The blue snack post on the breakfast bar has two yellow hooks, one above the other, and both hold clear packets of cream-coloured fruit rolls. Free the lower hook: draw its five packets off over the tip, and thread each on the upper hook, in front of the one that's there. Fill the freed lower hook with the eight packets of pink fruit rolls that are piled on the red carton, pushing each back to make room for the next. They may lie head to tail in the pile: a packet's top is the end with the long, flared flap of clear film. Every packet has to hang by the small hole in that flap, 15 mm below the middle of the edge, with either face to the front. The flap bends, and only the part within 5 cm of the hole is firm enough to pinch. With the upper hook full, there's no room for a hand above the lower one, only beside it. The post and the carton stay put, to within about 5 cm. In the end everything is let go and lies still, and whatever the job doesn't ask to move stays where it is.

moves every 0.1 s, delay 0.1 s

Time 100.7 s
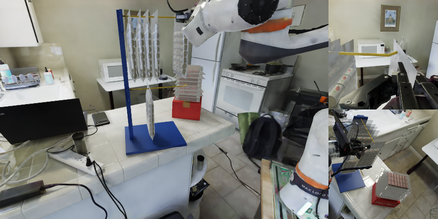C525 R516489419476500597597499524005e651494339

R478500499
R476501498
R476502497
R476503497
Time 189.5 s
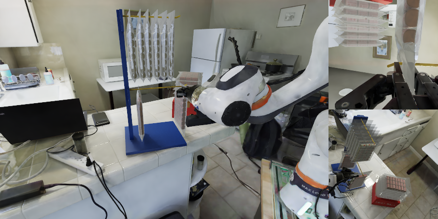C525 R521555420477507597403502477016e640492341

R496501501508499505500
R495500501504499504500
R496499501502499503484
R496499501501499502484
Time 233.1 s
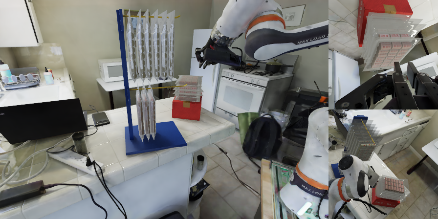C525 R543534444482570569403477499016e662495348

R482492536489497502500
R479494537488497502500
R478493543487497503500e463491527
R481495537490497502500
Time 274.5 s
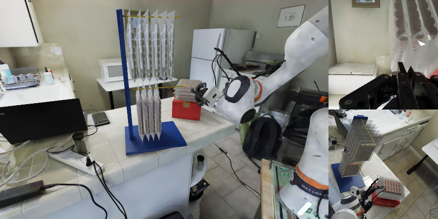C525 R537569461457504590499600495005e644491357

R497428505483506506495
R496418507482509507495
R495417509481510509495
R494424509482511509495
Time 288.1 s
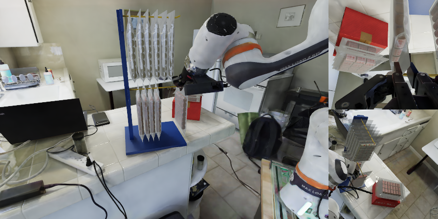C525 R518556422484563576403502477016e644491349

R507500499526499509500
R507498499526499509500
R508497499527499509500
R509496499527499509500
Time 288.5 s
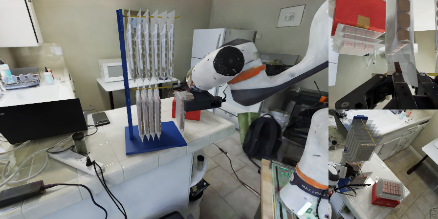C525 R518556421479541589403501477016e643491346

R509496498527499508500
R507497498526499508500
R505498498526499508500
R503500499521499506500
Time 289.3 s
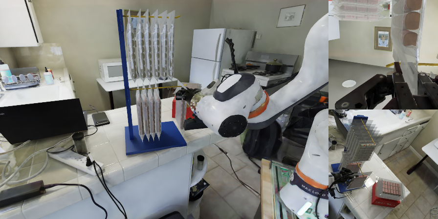C525 R520556420478504598402501478016e637491344

R499498501504498502484
R500498500503498502487
R500498500503498502495
R500498500503498501495
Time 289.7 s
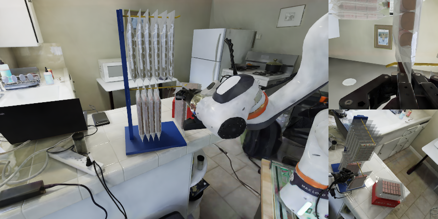C525 R520556420478502597403500478005e636491344

R500498500502499501495
R500498500
R501498500
R501498500
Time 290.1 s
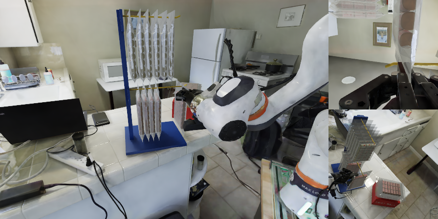C525 R520556420477501597403500477005e636492344

R501498500
R501498500
R501498500
R501498500
R501498500
R501498500
R501498500
R501498500
R501498500
R501498500
R501498500
R501498500
R501498500
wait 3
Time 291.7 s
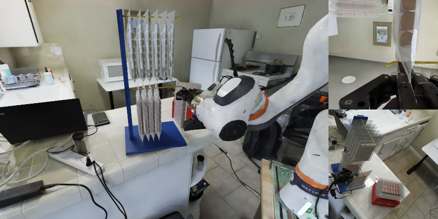C525 R520555420477500597403499477005e636492344

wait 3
R496500499
R492500498
R482500495
R471500492
R457501489
R446504488
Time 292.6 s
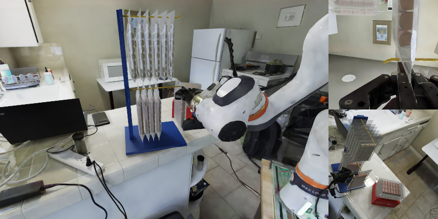C525 R519554419477499597403499477005e635492345

R450505489
R449505489
R451505489
R458505491499499497495
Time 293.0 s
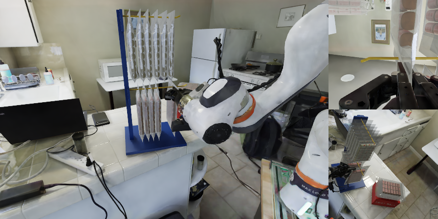C525 R507554416477499597403498477005e625492351

R464506492499500497495
R474506495499500497495
R482506496
R487505497
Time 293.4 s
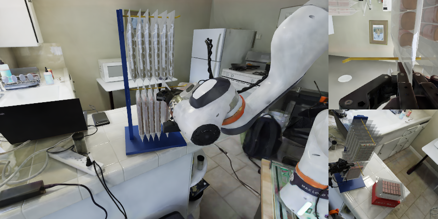C525 R501554415476499597403498476005e619492355

R489504497
R490503497500500497514
R490503497500500497511
R491504498500500498510
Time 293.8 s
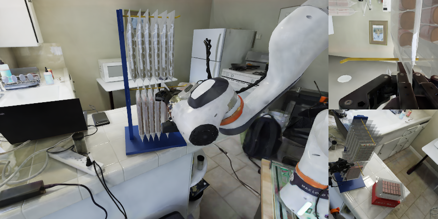C525 R500553415476499597403499476010e618493356

R493509499
R496511500
R498509501
R500505501
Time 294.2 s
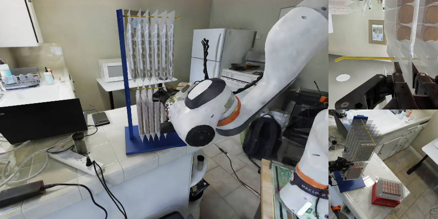C525 R498555414476499597403500476016e616493357

hold
R501498500
R502498500
R503498494
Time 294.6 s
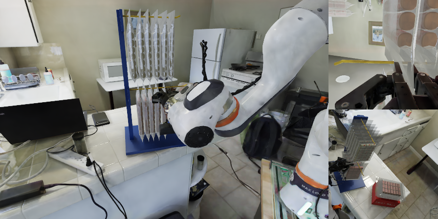C525 R498555414476500597403500476016e615493357

R505498487
R508498477
R511499471
R514501470
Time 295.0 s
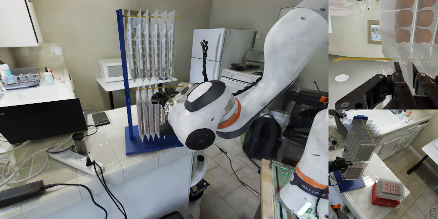C525 R497555411475499597403500475016e615493357

R515501473
R514501482
R514501487
R514501490
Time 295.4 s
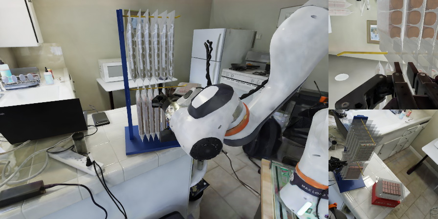C525 R498555403475499597403500475016e616493355

R514501491
R514501490
R514501490
R514501489
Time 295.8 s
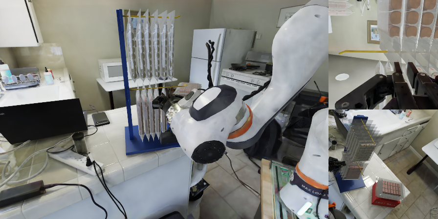C525 R499555400475499597403500475016e616493355

R514501490
R513501493
R513501497
R512501499
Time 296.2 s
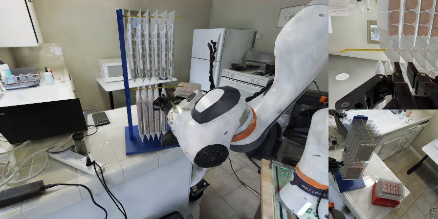C525 R499555398475499597403500475016e616493354

R512501500
R512501500
R511500500
R508498499
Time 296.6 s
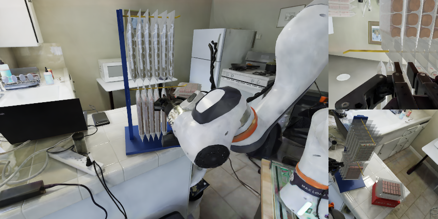C525 R501556398476500597403500476016e617493354

R505498500
R502499500
hold
R498501502
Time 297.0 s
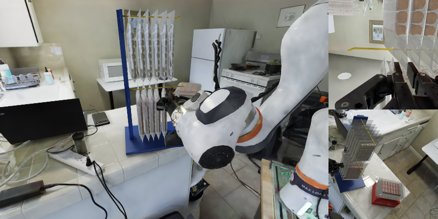C525 R503555397476499597403500476016e618493353

R497502502
R497502502
R497502501
R497502500
R497502500
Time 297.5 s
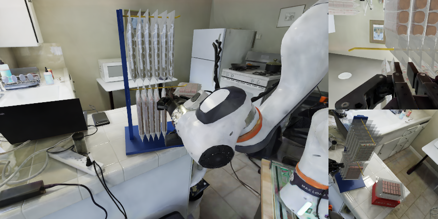C525 R503555398477499597403500477016e618493353

R497502499
R497502500
R497501500
R498501500
hold
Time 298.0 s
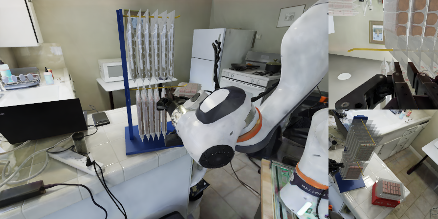C525 R503555398476499597403500476016e618493353

hold
R513501498501499494500
R528502496502498487500
R530501496502498487500
R541495494504497485500
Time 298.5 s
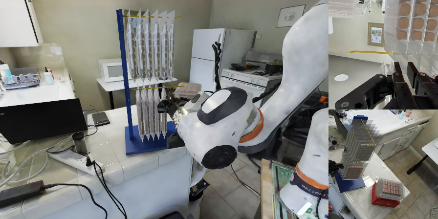C525 R504557397475502597403505475016e621492351

R549490492504497483500
R554488490505497482500
R559484490505496481500
R561482490505495480500
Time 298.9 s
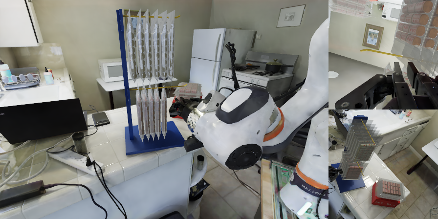C525 R515557394473505596407524472016e636492343

R558482493504495481500
R558479499504494480500
R558478505503493478500
R547482507502494483500
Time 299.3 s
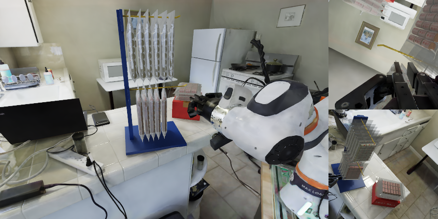C525 R528553392469509595416543468016e656496337

R543481516501492482500
R538481524500491480500
R531486523499492483500
R526486528500492483500
